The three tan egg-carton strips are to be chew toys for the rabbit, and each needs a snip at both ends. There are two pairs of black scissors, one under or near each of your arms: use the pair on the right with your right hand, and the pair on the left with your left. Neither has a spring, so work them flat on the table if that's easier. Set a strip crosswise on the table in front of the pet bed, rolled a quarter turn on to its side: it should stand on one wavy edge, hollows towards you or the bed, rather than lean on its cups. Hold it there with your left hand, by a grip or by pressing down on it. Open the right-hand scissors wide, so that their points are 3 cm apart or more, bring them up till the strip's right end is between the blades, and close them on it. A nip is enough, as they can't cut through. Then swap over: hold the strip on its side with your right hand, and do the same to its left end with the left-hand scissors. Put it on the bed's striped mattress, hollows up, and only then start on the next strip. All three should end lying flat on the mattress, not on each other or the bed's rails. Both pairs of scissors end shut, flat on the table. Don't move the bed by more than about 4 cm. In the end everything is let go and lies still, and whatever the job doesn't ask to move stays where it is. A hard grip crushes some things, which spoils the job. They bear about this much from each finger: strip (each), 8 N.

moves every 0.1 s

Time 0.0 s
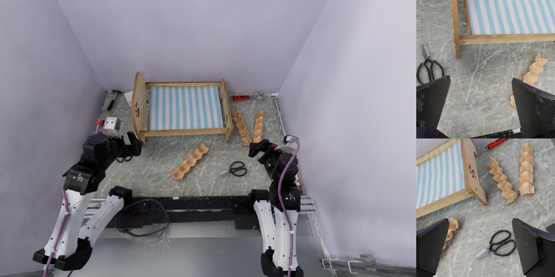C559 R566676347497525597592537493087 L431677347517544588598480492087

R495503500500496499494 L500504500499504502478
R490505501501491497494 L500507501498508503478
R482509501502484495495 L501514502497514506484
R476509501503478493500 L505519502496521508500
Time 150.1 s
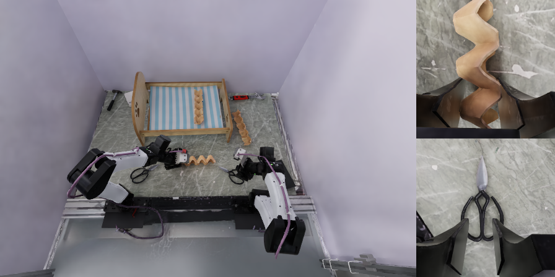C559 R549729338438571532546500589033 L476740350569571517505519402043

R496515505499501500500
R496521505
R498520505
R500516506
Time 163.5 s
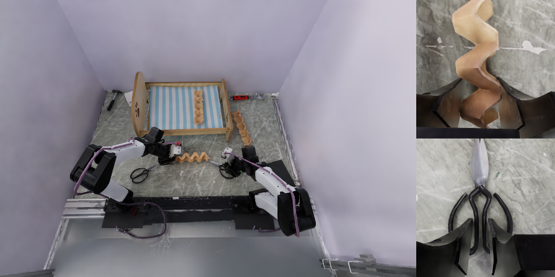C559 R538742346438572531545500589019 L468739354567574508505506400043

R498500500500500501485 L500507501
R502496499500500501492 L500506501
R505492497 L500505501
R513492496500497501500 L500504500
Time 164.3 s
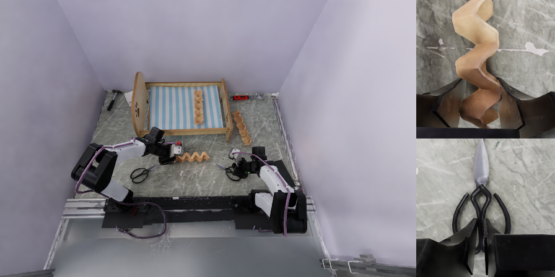C559 R547742341436573525544508589009 L469740355567574509505507400043

R510499504508489500500 L498504498
R504499506509491499500 L498504497
R503499507507494499500 L499502498
R503499508506496498518 L499502498
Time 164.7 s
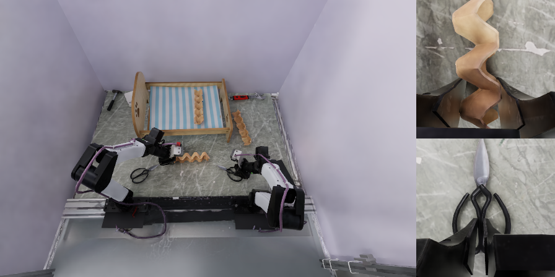C559 R547742341433571522538507592011 L469740355567573509505508400043

R503499509506498498518 L499501498
R503499509506499497514 L499501499
R505500512507499496500 L498501499
R505500512507500496500 L498501499
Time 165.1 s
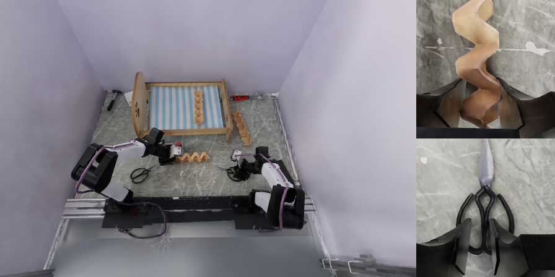C559 R547742340432571521536508593026 L469740355567573509505508400043

R505500511506500496500 L498501499
R504500509505500497500 L499501499
R502488508504500498500 L499501498
R501477507503500499500 L499501498
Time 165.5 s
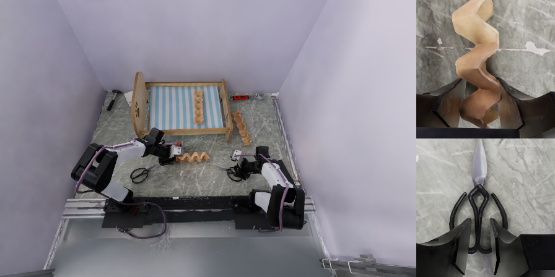C559 R548742342434571523536504593026 L469740355567573509505508400043

R493465511503497500536 L498501499
R484455514503493503536 L498501499
R471459517502488506526 L498501499
R462467515500484507500
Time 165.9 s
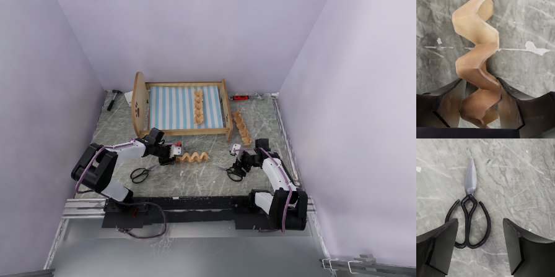C559 R545732348434572522529497596062 L468740354567573509505507400043

R464478510497486508500
R461478512498485509500
R459473515500484511500
R461473515501485511500
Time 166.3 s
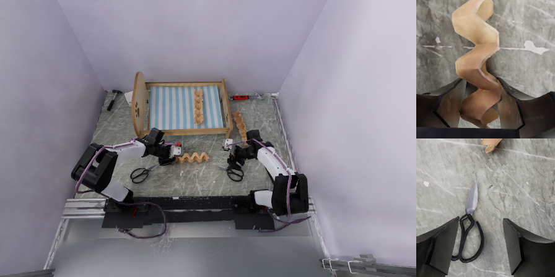C559 R538729351431572511516500599062 L468741354567574508505507400042

R457472515501484512500
R455473514501483512500
R457474512501483511500
R453479509501484511500
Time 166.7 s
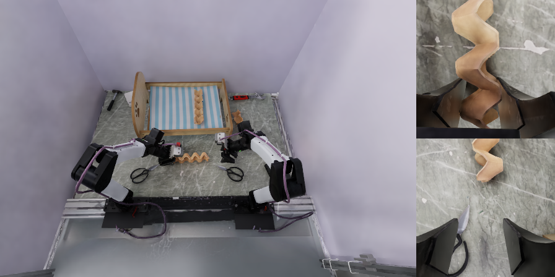C559 R527725357427569501501499600062 L468741354567574508505507400042

R452483505500486511500
R458486501499489510500
R460489502500493509500
R464490502500497509500
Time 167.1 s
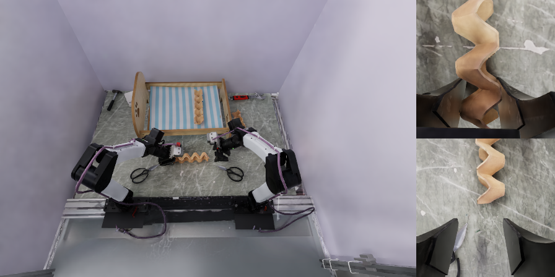C559 R517725358426567492489499599062 L468741354567574508505507400042

R463491501500498508500
R468493501499499507500
R473495501499500506500
R477495501499501506500
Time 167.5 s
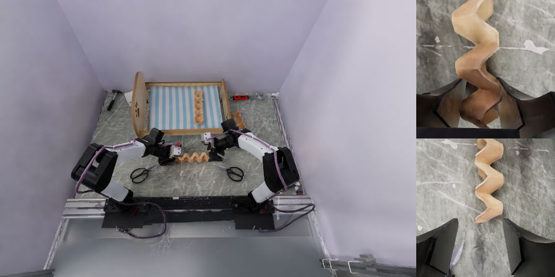C559 R510726358424565492487498599062 L468741354567574508505507400042

R480495500499501505500
R482497498498501504500
R484500497497501504500
R484501496497501503500
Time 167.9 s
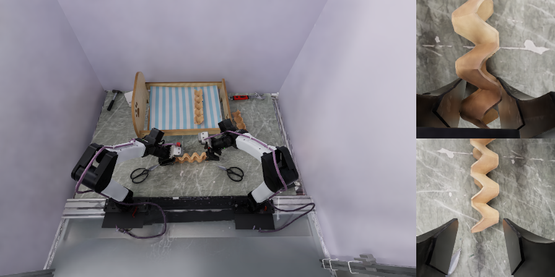C559 R506725359423564493488496599062 L468741354567574508505507400042

R485501495497500503500
R487500494497500503500
R490499495497500503500
R493499495497500503500
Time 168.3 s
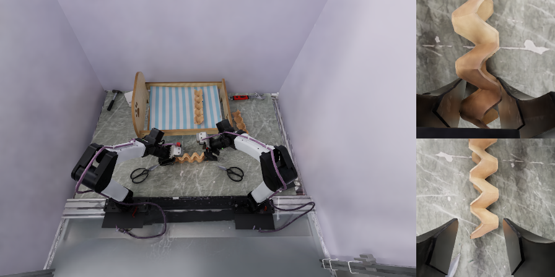C559 R504726359423563493488496599062 L468741354567574508505507400042

R494498495497500503500
R494498494497500503500
R494498494496500503500
R494498494497499503500
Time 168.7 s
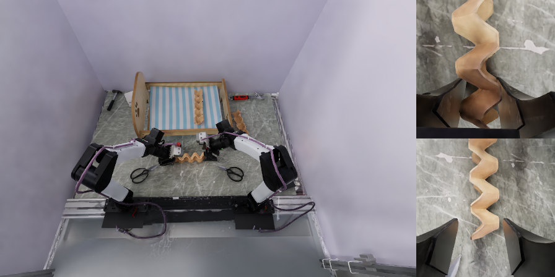C559 R504726359423563494489497599062 L468741354567574508505507400042

R495497496498499502500
R496497496498499502500
R497498497
R498498498
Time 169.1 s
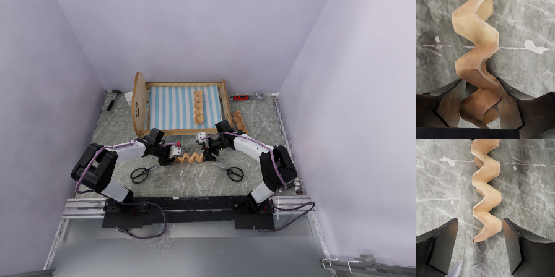C559 R503726358422562492489498599062 L468741354567574508505507400042

hold
hold
hold
hold
R495506505501498500500
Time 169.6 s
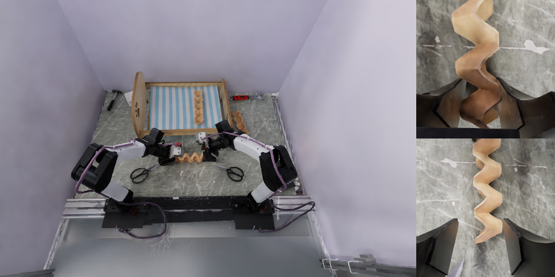C559 R502726358422561491489499599062 L468741354567574508505507400042

R490511510502496499500
R489519510502497500500
R489518511504497501500
R491512512506498502500
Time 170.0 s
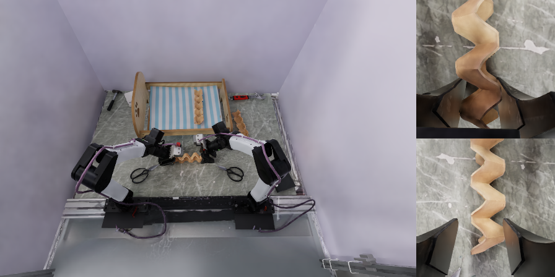C559 R501733358423563487487504599062 L468741354567574508505507400042

R494508510506499502500
R496510506505499501500
R498510503504499501500
R499511502503499500500
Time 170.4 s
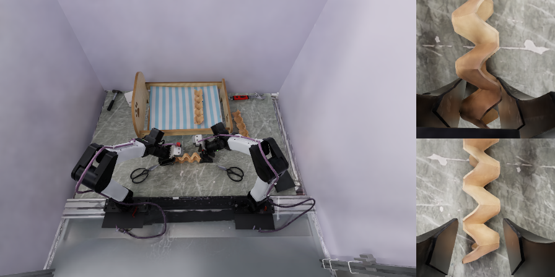C559 R499735360422562489486500599062 L468741354567574508505507400042

R499511502
R499511503
R499511502
R500511502
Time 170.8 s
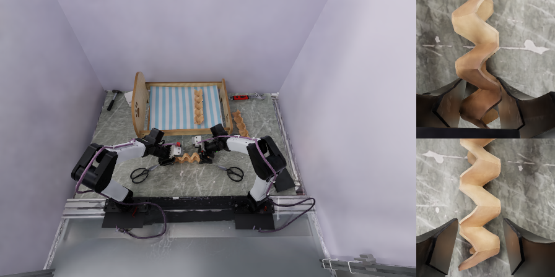C559 R498739360422562489486500599062 L468741354567574508505507400042

R500507502
R501504502
R501502502
R501502501
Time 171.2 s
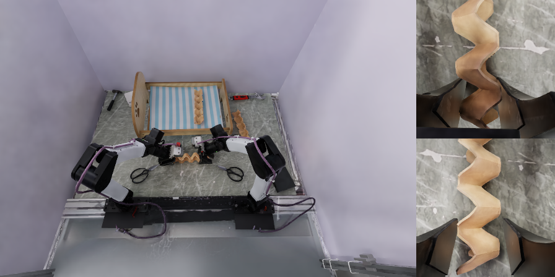C559 R498740360422561489485499599062 L468741354567574508505507400042

R502502501
R502502501
R502502501
R501501501
R501501501
hold
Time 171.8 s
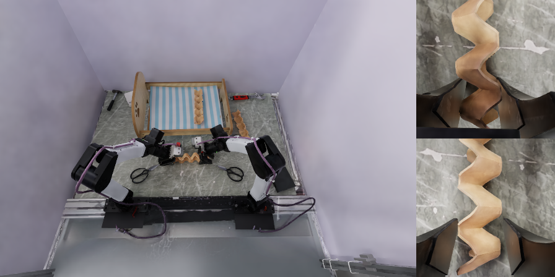C559 R498740360422562489485499599062 L468741354567574508505507400042

R501500502
hold
hold
hold
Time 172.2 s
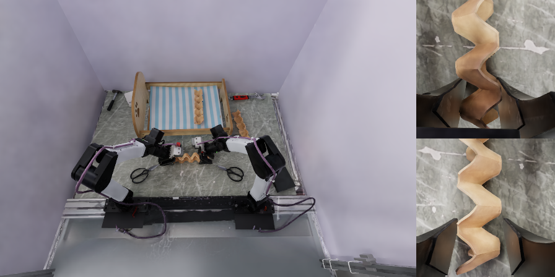C559 R498740360422562489485498599062 L468741354567574508505507400042

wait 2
R500501501
R500502501
R500502501
R500502501
R500502501
R500502501
R500502501500500500478
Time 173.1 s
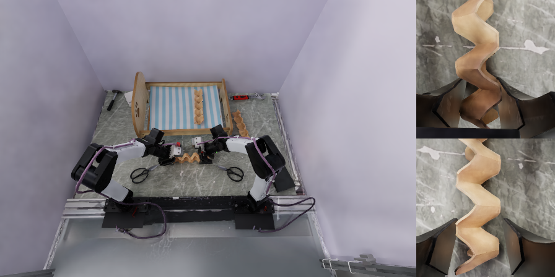C559 R498741360422562490485498599059 L468741354567574508505507400042

R500501501500500500478
R500500501500500500484
hold
hold
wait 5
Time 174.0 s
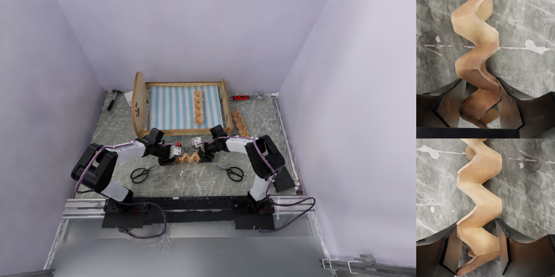C559 R498741360422562490485498599043 L468741354567574509505507400043

L501498500500501500522
L501497500500501500522
L501497500499500500516
L500497500
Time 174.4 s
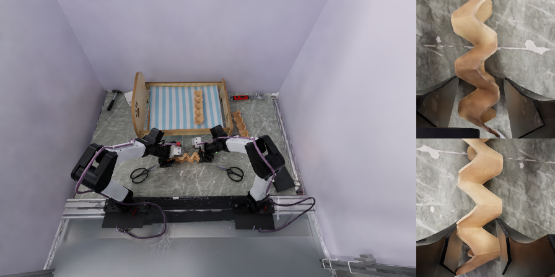C559 R498741360422562489485498599043 L468741354567574509505507400064

L501484499
L501471498
L500457498
L498449500
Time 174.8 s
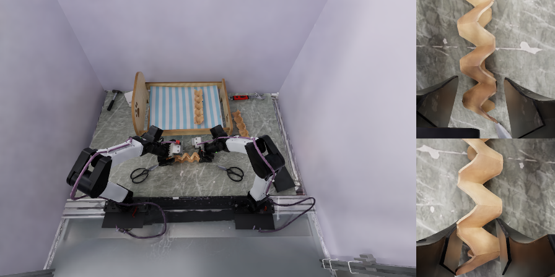C559 R498741360422562489485498599043 L468732354567573510505509401064

L496460497
L481476491496499502500
L466490488495498502500
L456493488495497501500
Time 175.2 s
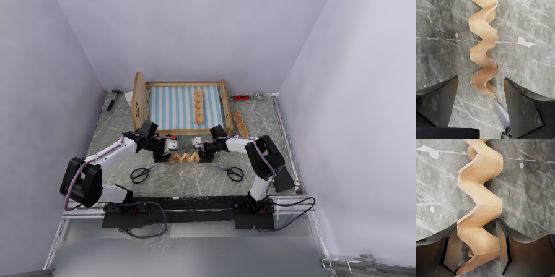C559 R498741360422562489485498599043 L464724354566574512508510401064

L456497482496494499468
L460503473494492498468
L464509467493491497478
R500499500502500499500 L466510466493488496500
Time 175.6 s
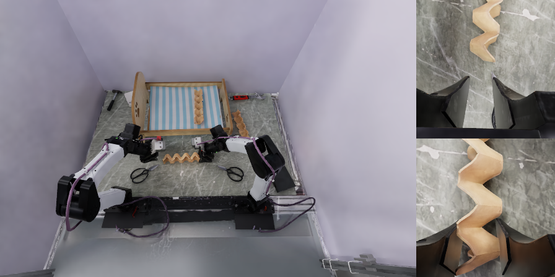C559 R498741360422562490485498599043 L448723350564573522523510403032

R500500499504500498500 L467511467493486496500
R501500499505500497500 L474510470493488496500
R501499499507500497500 L477509472493489495500
R501499499508500496500 L481509475493491495500
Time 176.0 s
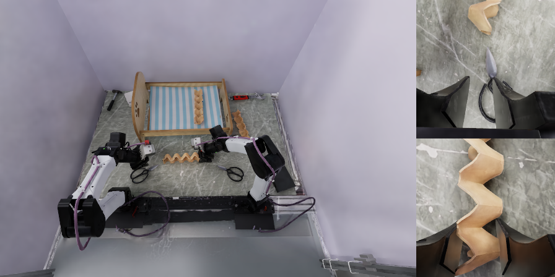C559 R498741360424564491485496599043 L437725344560573533540508409032

R501499498508500496500 L483510475493491495500
R502498498508500497500 L488508477494494495500
R503498498507500498500 L494506480495497495500
R503499497506500498500 L497505483495498495500
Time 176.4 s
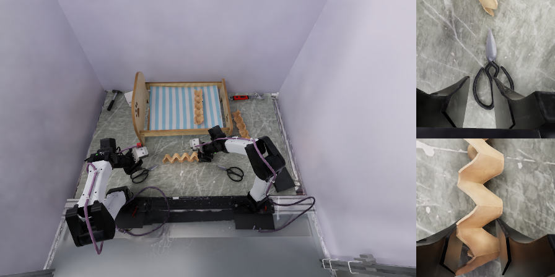C559 R498741361426567494485492599043 L430726340557573538549507413032

R503499496506500498500 L499505484495499495500
R503499496506500498500 L500504485495499494500
R503499496505500498500 L500504486496499494500
R501499498504499498500 L501504486496499494500
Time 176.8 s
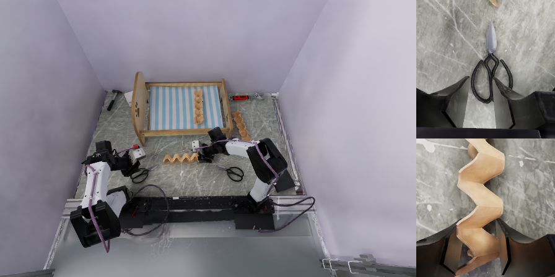C559 R499741360427568497484488598042 L428727339556573540553505415032

R500500499504499499500 L501504486496499494500
R500500499503499499500 L503503488496500495500
L505502489496501495500
L508502491496502495500
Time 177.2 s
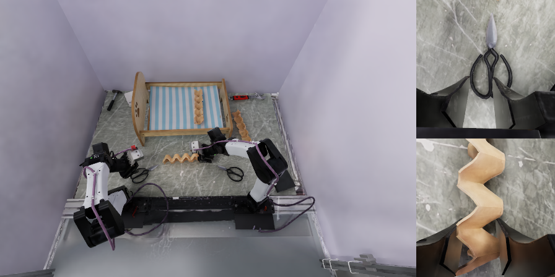C559 R499741360428569498484486598042 L426728337555573541555505417032

L508502492496502494500
R501500498 L508502493497501494500
R500500498 L508501493497501494500
L507501494497501495500
